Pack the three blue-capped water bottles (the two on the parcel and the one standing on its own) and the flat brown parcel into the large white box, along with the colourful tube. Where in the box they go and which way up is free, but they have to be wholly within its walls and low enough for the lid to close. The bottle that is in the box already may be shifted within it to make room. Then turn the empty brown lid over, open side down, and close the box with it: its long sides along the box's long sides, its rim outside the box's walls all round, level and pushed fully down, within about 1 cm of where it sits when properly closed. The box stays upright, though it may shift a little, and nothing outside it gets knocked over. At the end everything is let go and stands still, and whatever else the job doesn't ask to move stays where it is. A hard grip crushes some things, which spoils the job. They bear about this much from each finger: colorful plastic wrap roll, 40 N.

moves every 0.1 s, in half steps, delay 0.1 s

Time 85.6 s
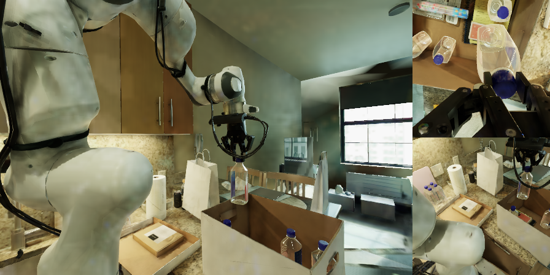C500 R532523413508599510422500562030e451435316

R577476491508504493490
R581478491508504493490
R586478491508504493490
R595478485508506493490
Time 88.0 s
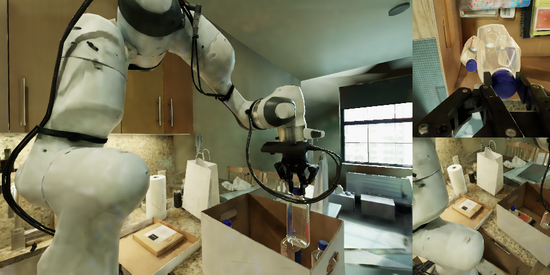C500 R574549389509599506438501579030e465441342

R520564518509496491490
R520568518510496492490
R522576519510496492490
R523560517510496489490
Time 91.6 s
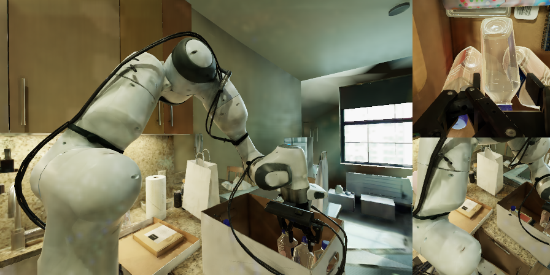C500 R578594392514598511437500577054e482457362

R494496499
R494496499
R493498497
R493500497
R493500497
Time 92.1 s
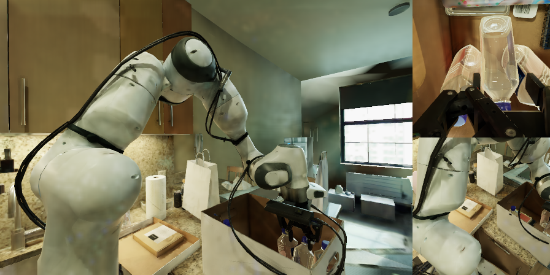C500 R578594392514598511436500577054e482457362

R493502497
R493500497
R495500497
hold
hold
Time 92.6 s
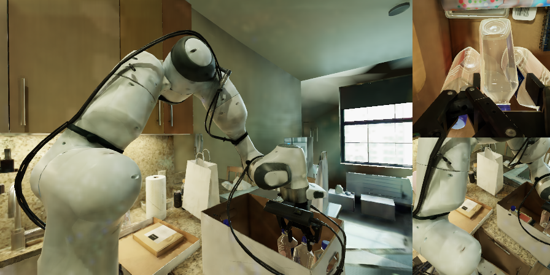C500 R577594392513598511437500577054e481456362

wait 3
R496476498
R494450495
R487406490
R479372484
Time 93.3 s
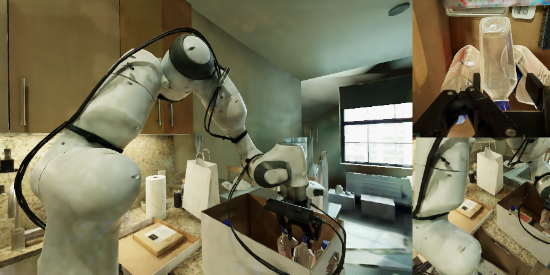C500 R577589391514598512435500576054e479453359

R469346481
R458336481500506504500
R425352490499504506500
R400372498497504507500
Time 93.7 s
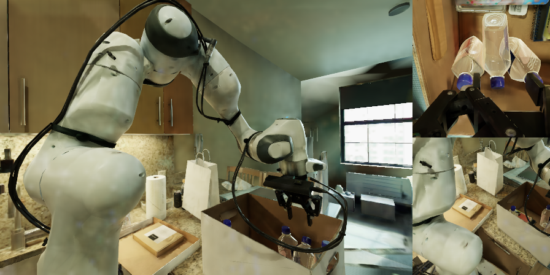C500 R575566389514598511435501576054e470444348

R383418510497502507500
R380456517497502507500
R384482517497500507500
R414494509496502505500
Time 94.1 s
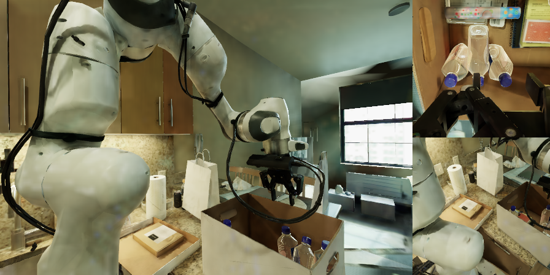C500 R558556392511599510433500574054e461438333

R420496511496502505478
R419494513494502504478
R410492518494502504481
R427492515495504502491
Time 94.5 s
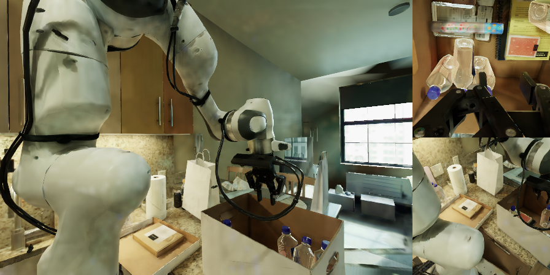C500 R546557394508599508431500572032e457436326

R425490514497504503500
R423492513496504505500
R414492515494502504500
R431492512494502504500
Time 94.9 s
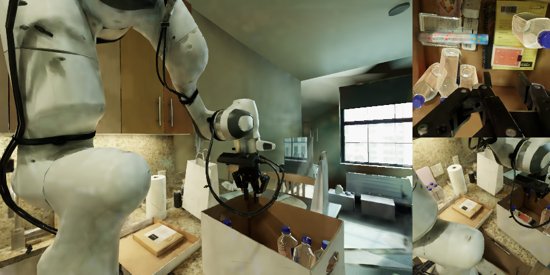C500 R534556397506600507430500571032e454436321

R428492513494502504500
R425492514494504504500
R415492516492504503500
R432492513493504501500
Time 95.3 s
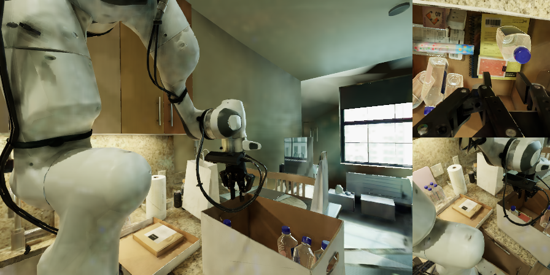C500 R522556400503600505428499569032e451435317

R430492514493504501500
R426492512495504502500
R416492514492502503500
R432494513495504502500
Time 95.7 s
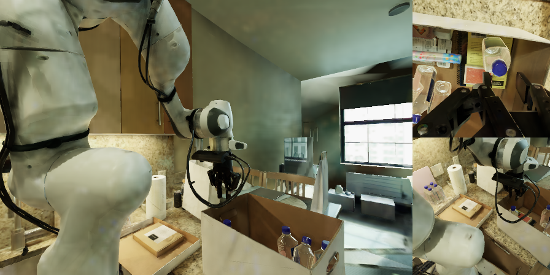C500 R510556403502600503426499568032e449435314

R430492514495504502500
R427494515495504502500
R415494518492504503500
R431494516494504504500
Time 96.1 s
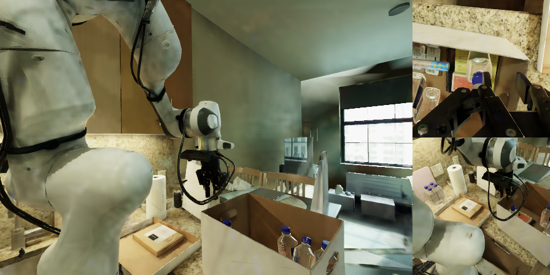C500 R499556405501600501425500566032e447436311

R425492518494504504500
R423492519495504506500
R410492522495504506500
R425494518496506505500
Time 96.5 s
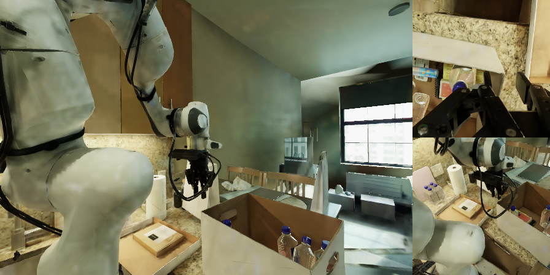C500 R488556408499600498423500564032e446436310

R423494519494506504500
R419494518493506506500
R408494522493504506500
R425494518495506506500
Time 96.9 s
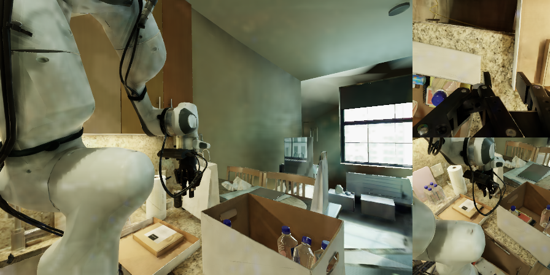C500 R476555410498600496422500562032e446436310

R425502520496506505500
R423512519496506505500
R413520521494504504500
R432520519494504504500
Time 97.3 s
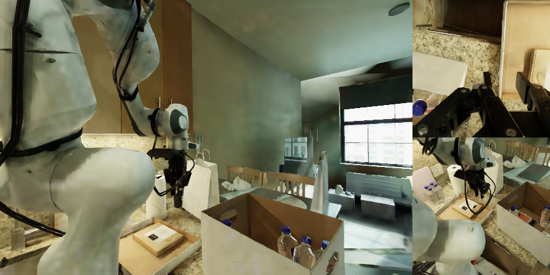C500 R466556412496600496421500561032e445436311

R444542521495506502500
R456564519497508501500
R458586520500508500500
R467574518500508500500
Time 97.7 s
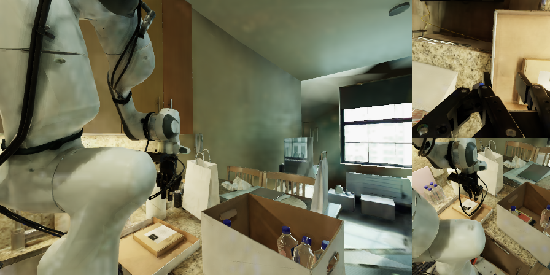C500 R457563413495600494420500560032e445435316

R477580516501508498500
R486584516503508499500
R491596516503508497500
R491582514503508499500
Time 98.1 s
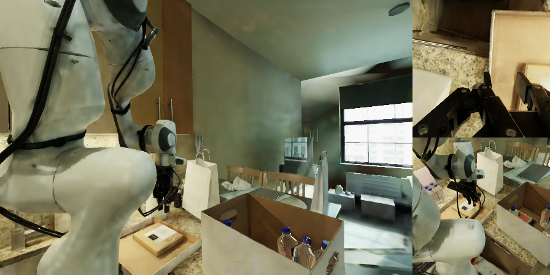C500 R454574413496600495419500559032e445435324

R492586512502508496500
R491590514503508497500
R492598512503508497500
R490584511503510499500
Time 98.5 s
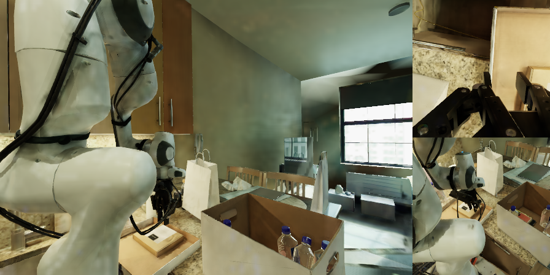C500 R454586413498600497419500559032e445436335

R493584510501508498500
R494578513502508496500
R494574513503506497500
R494568513503506497500
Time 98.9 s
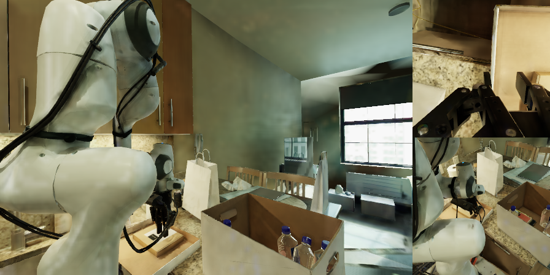C500 R453596412499600498420500560032e445439346

R495560511501508498500
R497546512501506498500
R499538513501506498500
R499532517
